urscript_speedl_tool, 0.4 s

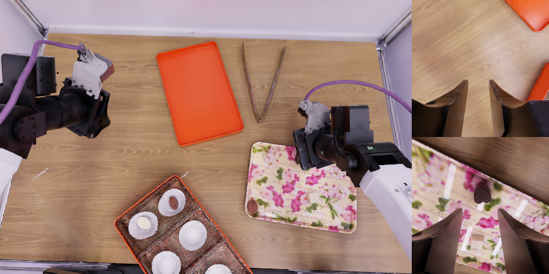R 270 679 161, -12 91 39, 95 0 31, 48. L -235 555 217, 29 82 49, 86 1 -51, 29. Camera 752, 0 96 29, 100 0 0

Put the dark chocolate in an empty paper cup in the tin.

speedl(in_tool([-0.009, 0.010, 0.018, -0.01, 0.00, 0.00]), a=5) # right
rq_move(114) # right
speedl(in_tool([0.000, 0.000, 0.000, 0.00, 0.00, 0.00]), a=5) # left
rq_move(173) # left
